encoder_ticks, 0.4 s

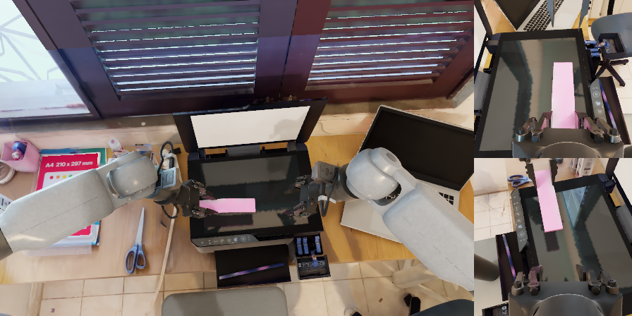R joints 72 18 -98 111 49 -41 -63, 417 -202 279, 11 43 -90, 98 -20 2, 55. L joints 122 53 -86 -104 -75 26 36, 428 -17 254, 0 -59 -81, -100 2 -1, 36. Camera 136 -53 1203, 41 -3 -91, -7 -100 0
2870,2251,934,3308,2607,1576,1328,55,3439,2647,1072,869,1200,2345,2461,36

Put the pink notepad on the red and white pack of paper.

3091,2131,770,3286,2420,1576,1225,56,3302,2438,1193,787,1244,2365,2508,24
